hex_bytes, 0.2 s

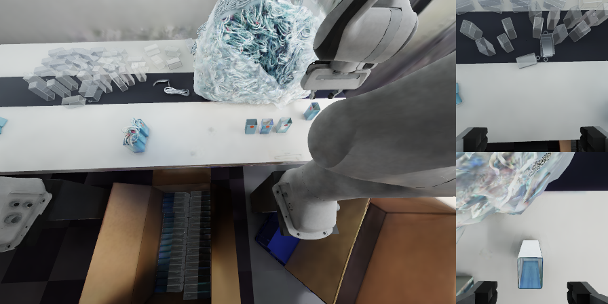R 361 410 418, 1 99 -17, 100 0 2, 57. L -705 198 377, 1 100 0, 100 -1 1, 78. Camera 523, 0 91 41, 100 0 0

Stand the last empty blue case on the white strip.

8047FD8258008008003A9800800800800800800000
